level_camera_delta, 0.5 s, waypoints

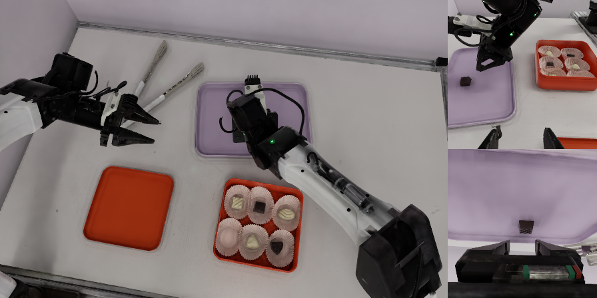R 58 690 357, -4 72 69, -100 1 -7, 31. L -163 589 273, 91 39 -13, -14 0 -99, 35. Camera 758, -1 93 37, 100 1 0

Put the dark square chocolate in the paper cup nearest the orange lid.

R495501504503501502499 L500500500500500500499
